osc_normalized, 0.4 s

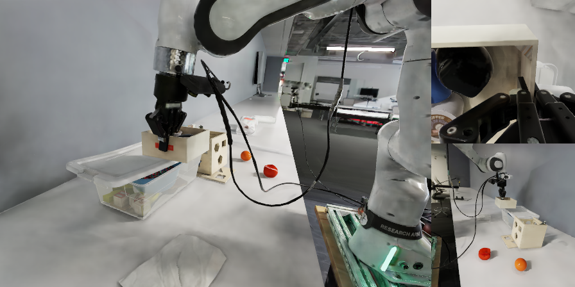R 589 170 198, 11 1 -99, 12 99 3, 5. Camera 347 609 362, 24 -93 -29, -96 -27 8

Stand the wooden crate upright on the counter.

[-0.250, -0.088, -0.175, -0.002, -0.018, -0.005, 1.00]
